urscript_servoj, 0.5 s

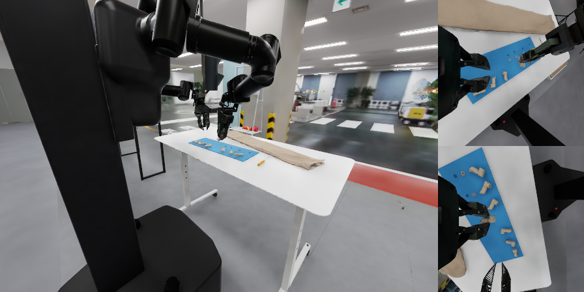R joints -79 -40 101 -100 16 -12 53, 397 -30 78, 0 32 -95, 26 92 31, 15. L joints -54 54 -66 -99 5 7 -71, 410 131 104, -14 -48 -87, -89 44 -10, 19. Camera -281 -703 361, 66 67 -33, 71 -70 0
servoj([-1.3865, -0.6908, 1.7660, -1.7534, 0.2877, -0.2034, 0.9263]) # right
rq_move(215) # right
servoj([-0.9512, 0.9395, -1.1600, -1.7295, 0.0924, 0.1303, -1.2310]) # left
rq_move(204) # left

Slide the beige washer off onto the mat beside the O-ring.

servoj([-1.2702, -0.3900, 1.7434, -1.7809, 0.2806, 0.6018, 1.2678]) # right
rq_move(255) # right
servoj([-0.9316, 0.9530, -1.1371, -1.7317, 0.0887, 0.1224, -1.2385]) # left
